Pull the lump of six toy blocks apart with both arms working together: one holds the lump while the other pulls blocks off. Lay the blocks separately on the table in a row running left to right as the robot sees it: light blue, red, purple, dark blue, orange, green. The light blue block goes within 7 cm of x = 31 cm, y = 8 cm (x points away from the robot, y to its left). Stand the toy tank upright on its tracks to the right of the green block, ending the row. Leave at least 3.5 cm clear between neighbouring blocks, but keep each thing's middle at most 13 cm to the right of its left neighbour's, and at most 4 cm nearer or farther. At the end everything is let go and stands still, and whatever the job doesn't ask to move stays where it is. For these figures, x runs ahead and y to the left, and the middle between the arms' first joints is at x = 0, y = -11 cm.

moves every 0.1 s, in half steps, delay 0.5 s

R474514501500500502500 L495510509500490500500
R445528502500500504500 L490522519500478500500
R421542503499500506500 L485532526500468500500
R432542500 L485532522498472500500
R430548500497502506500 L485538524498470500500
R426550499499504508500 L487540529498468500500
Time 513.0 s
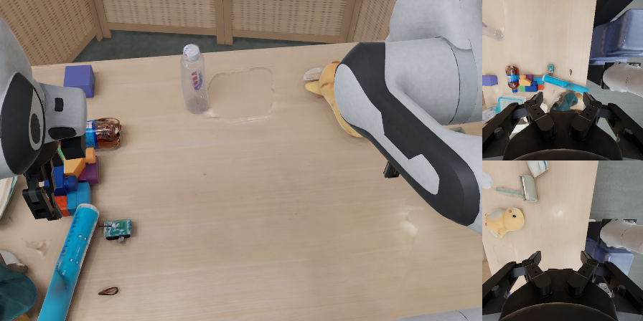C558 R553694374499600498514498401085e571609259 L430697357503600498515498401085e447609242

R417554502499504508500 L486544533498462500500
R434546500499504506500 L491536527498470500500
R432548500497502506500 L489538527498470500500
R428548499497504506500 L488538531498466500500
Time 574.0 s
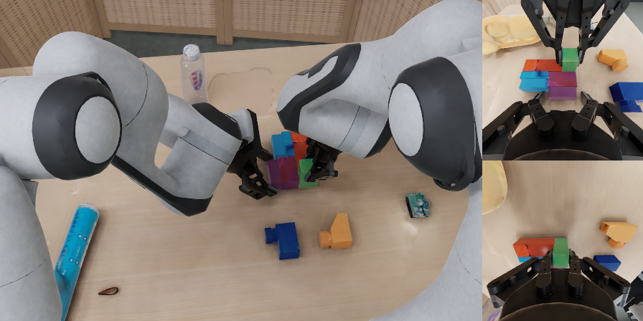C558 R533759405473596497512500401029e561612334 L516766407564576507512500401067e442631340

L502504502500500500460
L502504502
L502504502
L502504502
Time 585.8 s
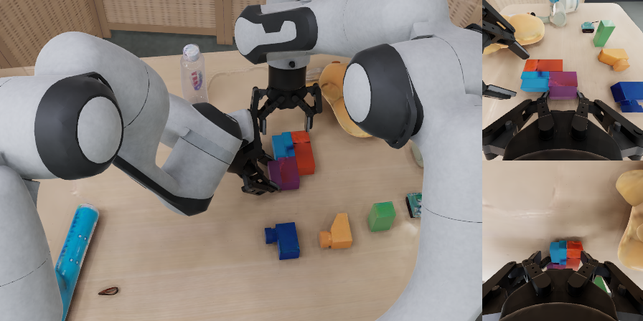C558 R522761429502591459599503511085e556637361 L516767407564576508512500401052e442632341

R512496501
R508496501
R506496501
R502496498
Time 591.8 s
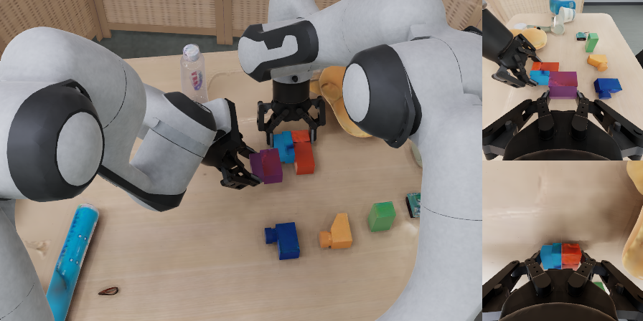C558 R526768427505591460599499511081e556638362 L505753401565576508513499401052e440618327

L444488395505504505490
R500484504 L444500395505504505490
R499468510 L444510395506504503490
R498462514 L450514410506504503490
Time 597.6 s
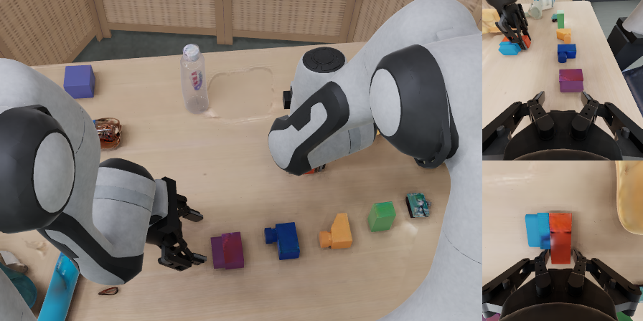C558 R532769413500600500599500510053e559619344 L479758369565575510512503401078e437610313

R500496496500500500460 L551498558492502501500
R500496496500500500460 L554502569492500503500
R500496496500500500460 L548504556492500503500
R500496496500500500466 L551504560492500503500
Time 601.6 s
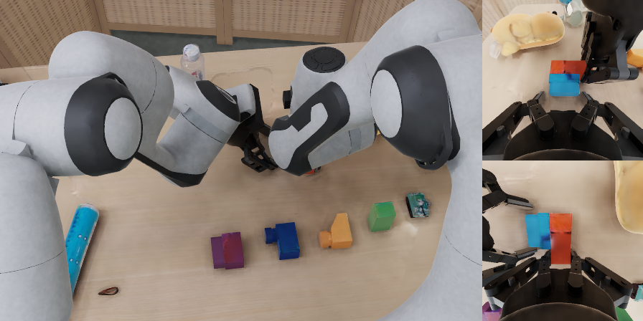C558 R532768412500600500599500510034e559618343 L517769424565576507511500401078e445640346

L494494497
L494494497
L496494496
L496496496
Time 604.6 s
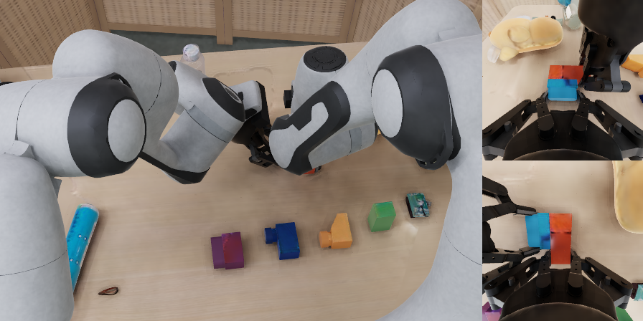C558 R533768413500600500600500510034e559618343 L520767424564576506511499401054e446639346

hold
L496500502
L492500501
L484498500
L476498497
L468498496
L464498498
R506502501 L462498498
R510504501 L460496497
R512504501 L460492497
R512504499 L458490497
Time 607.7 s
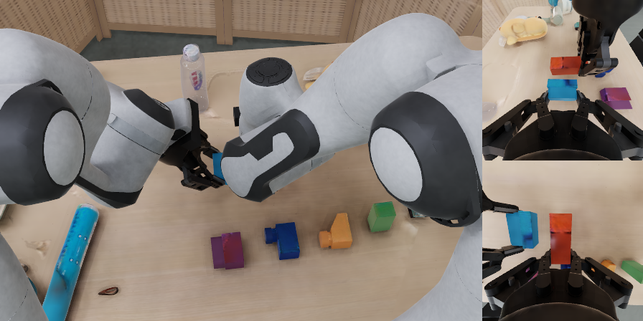C558 R507754389500600497599500513034e553608325 L486753399563578506510500401054e436615323

R438486430506502501490 L427486423500496496490
R438486430506502501490 L426486425501496494490
R438486430506502501490 L426486425503496494490
R438486430506502499490 L426486427503496494490
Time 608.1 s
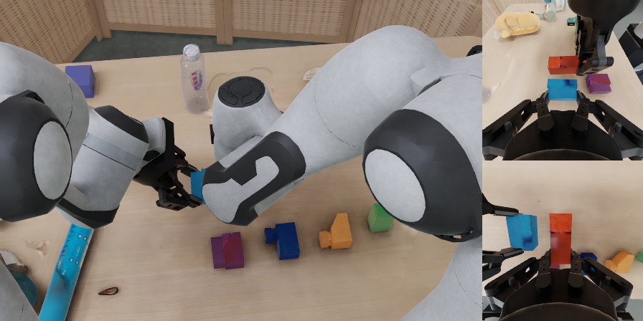C558 R498754381500600497599500513034e550608323 L477753390563578506510500400054e435612316

R438488432506502499490 L428486427502498496490
R438488432506502499490 L428486427
R439500438506502499490 L432498430
R444508447506502499490 L437506434
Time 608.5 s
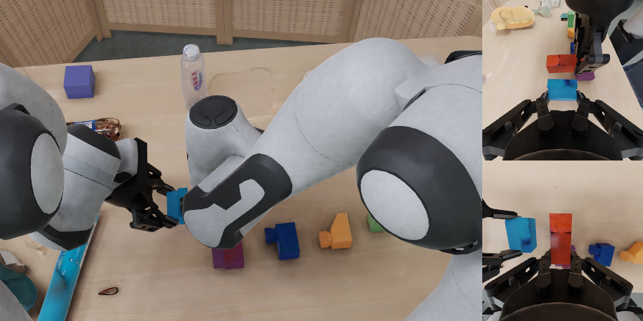C558 R487754370500600497599500513034e547608320 L465753378562578506511499401054e435608309

R449516456 L448512444
R459518469 L463512457501500494490
R470526482 L479516475501500494490
R479528493 L489522489501500494490
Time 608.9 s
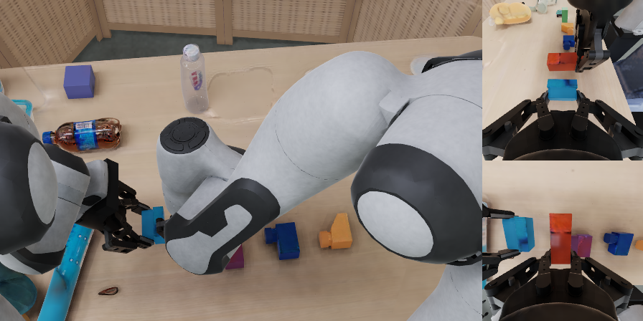C558 R478754360500600498599500513034e544608318 L454753368562578507512499401054e434606303

R484530500 L495526495501500494490
R488528503 L496530500
R488526501 L494532503
R486522500 L491532507
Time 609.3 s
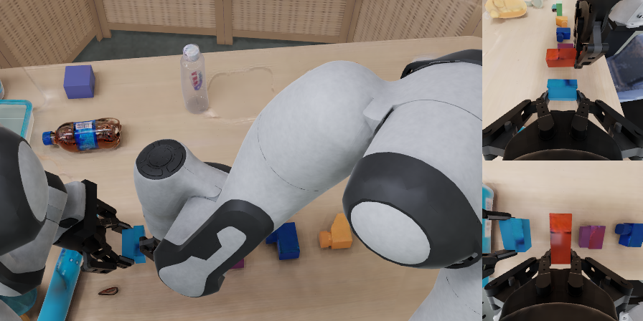C558 R473756354502600499599499514034e542609319 L447755360562578507512499401054e433605302

R486520500 L491530511502496496490
R484518500 L490530515502494496490
R486514500 L490526515502494496490
R486510500 L490520515502494496490
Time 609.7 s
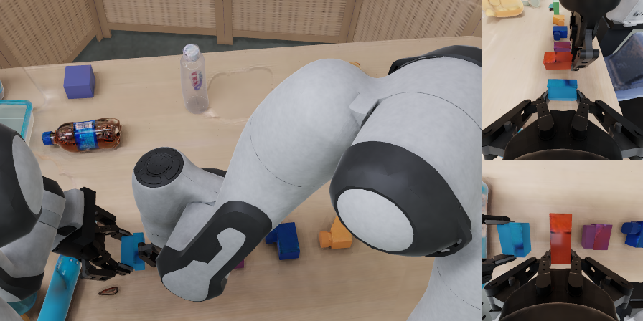C558 R472760353502600498599499513034e540611322 L448758358563578505510499401054e432606303

R488504501 L490516515504496496490
R488500501 L490512515504496496490
R488500501 L490510515504494496490
R488498501 L490508513
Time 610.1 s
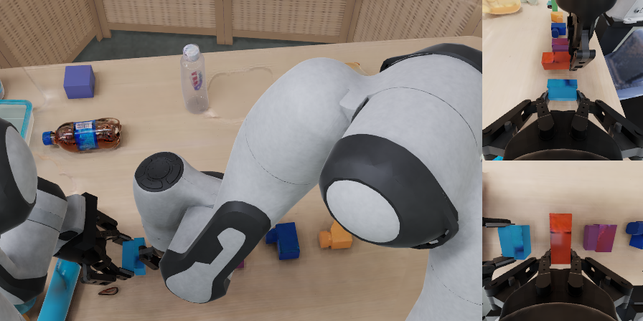C558 R472763353502600498599499513034e538612324 L448761358563578505510498401054e430607306

R490500499 L495508507
R494500499 L498504504
hold
hold
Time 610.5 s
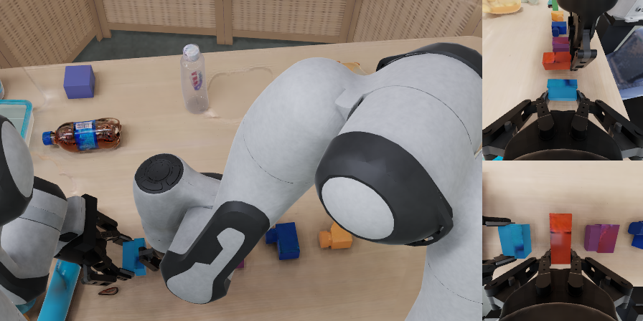C558 R472763353502600498599499513034e538613325 L447762358563577506510499401054e428608308

hold
hold
hold
hold
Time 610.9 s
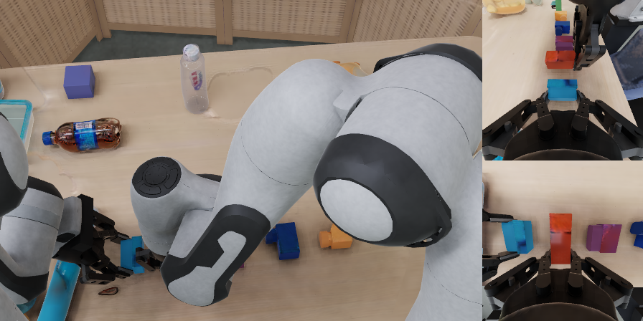C558 R470763353501600500599499513034e537613325 L446763360564576508512500401054e427609309

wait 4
R498508502 L498504498498500498490
R496516502502500500490 L496512498496498496490
R496520502 L496518498496498496490
R496524500 L498524498496498496490
R496522500 L500524500
R498518500 L500526502
R498512502 L500524504
R498510502 L498522504
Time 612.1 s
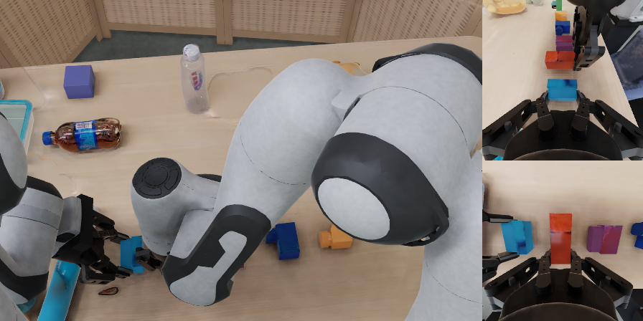C558 R470764354501600501599499513034e536613326 L446763360564576508513500401054e426610310

R498506502502502500522 L498518504498500498523
R498502502502502500522 L498514504498500498523
R498500500502500500522 L498512504498500498523
R498500500500500500516 L498510504498500498516
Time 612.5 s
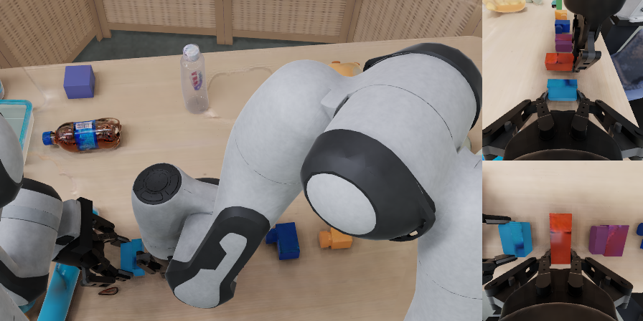C558 R470767353501600501599499513034e535615327 L446765359565576508513499401054e425611311

R498500500500500500508 L498510502498500498508
L498510502
L500508500
L500504500
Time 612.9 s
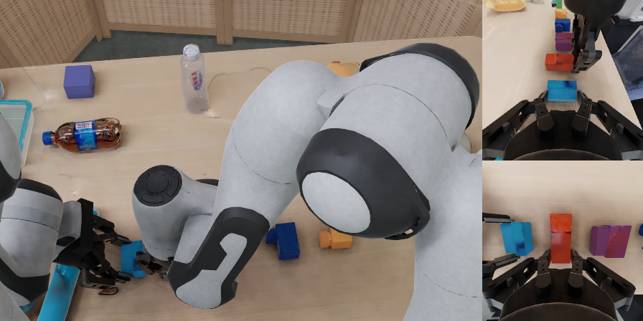C558 R470768353501600501599499513048e534615328 L446766359565575508513498401069e424611313

hold
hold
hold
hold
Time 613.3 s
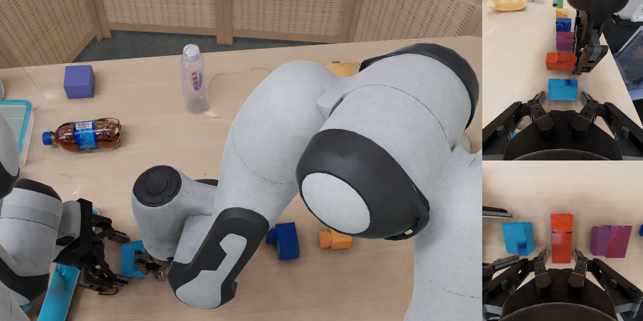C558 R470768354500600501599499513056e534615328 L446767360566575508514498401077e423612314

R500478500 L486482496
R500456500 L470464494
R504408500 L460432497
R510366501 L456402499
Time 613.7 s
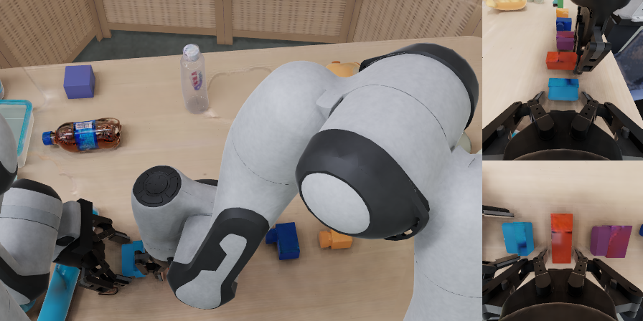C558 R470768354500600501599499513056e534615327 L446768360566575507514498401077e422613314

R543350527 L467376504
R576350551504496496500 L483364506
R610370571504496496500 L498358504
R601414550502496496500 L507394495496496502500
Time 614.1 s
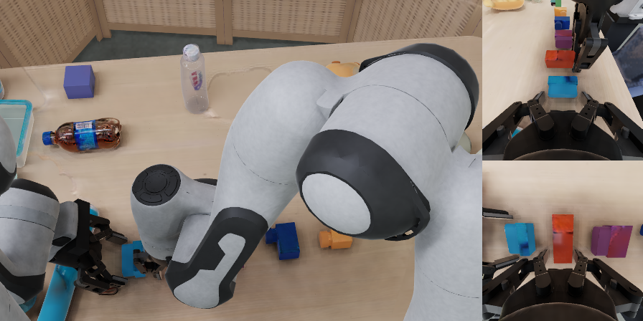C558 R469767354500600501599500512056e535614326 L444767359566575506512498401077e423612313

R607428549500496496500 L509396489496496504500
R591446533498496496500 L512430483496496502500
R577454527498496496500 L512454483494496501500
R564462520 L512474481494496499500
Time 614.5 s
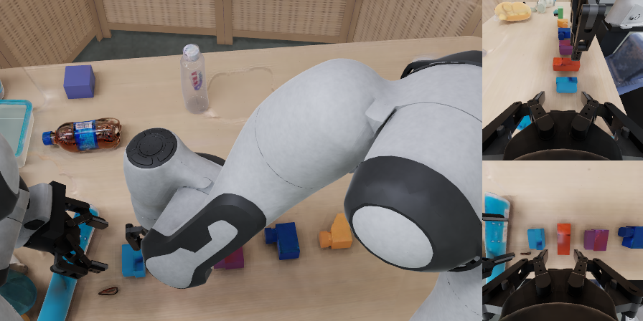C558 R469748359498600500599502511056e543607316 L437753362567574507512499401077e428607303

R553468510 L512486481494496499500
R546474503 L512490483494496499500
R542478501 L512490485494496499500
R540480499 L509490489
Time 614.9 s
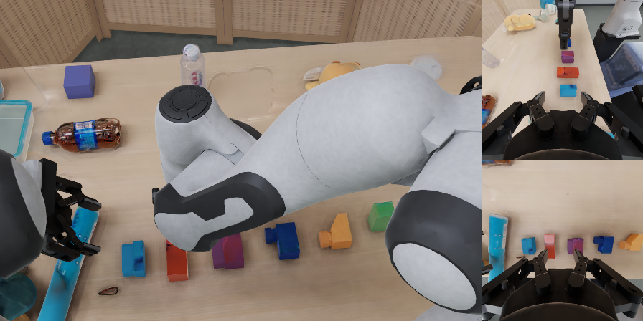C558 R482737370499600502599501511056e551603306 L437739363566575508512500401077e436603292

R538482499 L507492493
R538482499 L504494496
R536482498
R533484496
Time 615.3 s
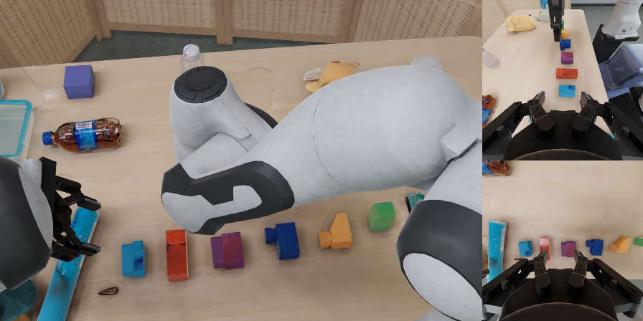C558 R486734373499600502599501511056e553603303 L437739362566575507513499401077e438602290

R529488491 L502502502
R525490489 L502504504
R524492487 L502504504
R524492487 L502504504
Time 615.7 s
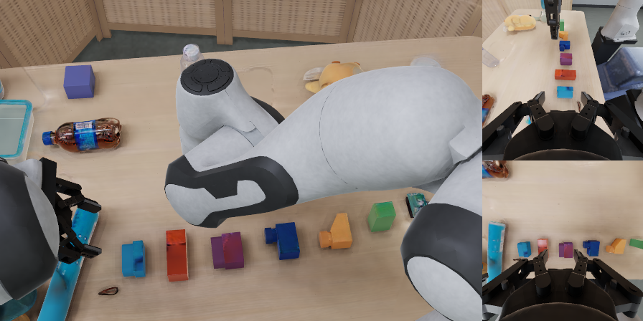C558 R487732375499600502599501511056e554602302 L438737361566575507514498401077e439602288

R524492487 L500504504
R522492488 L500504504
R515494492 L498504504
R507496493 L498504504
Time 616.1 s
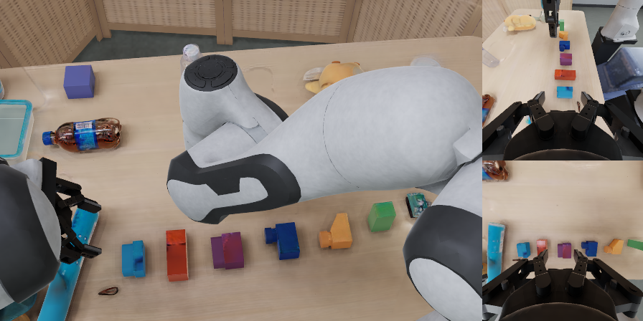C558 R488731375499600503599500511056e554602302 L438737361565575507514498401077e440602287

R500500496 L498504504
R496502498 L498502504
R496504500 L498502504
R496504502 L498500504
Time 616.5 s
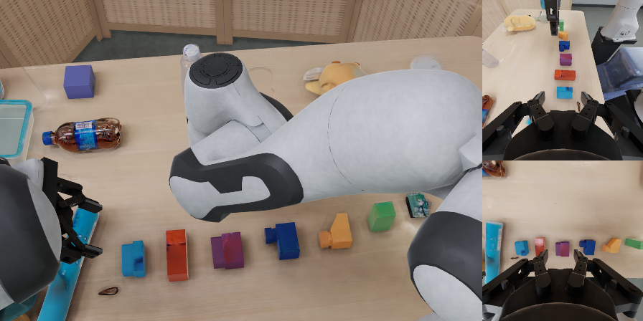C558 R491730374500600501599500512056e555602300 L438737361565575507513498401077e440602288

R498502504 L498500504
R498502504
R496502504
R496502502
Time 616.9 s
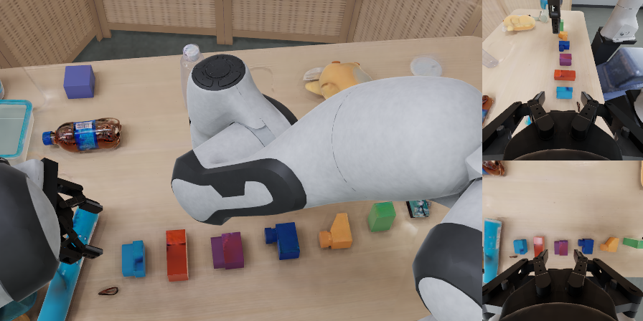C558 R492730374500600501599500513056e555602298 L438738361566575507513497401077e439602288

R496502502
R496502502
R496502502
R496502502
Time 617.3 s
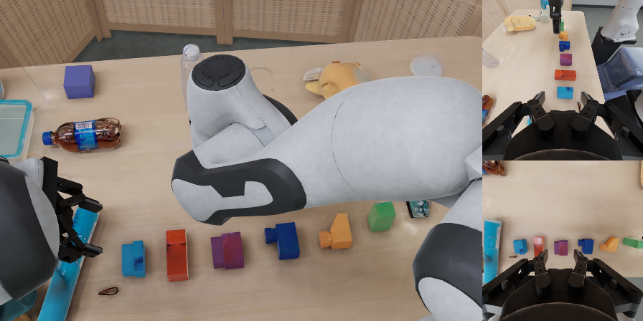C558 R492730373500600501599499512056e555602298 L438737361565575507514498401077e439602288

R496502502
R496502502
R496500504
R496500504
R496500502
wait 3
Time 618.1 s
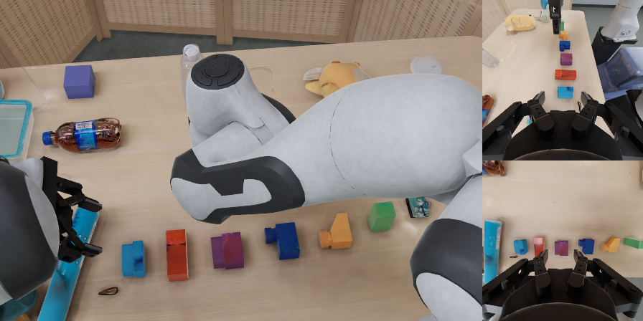C558 R491731374500600501599500512056e555602299 L438737361565575507514498401077e439602288

done
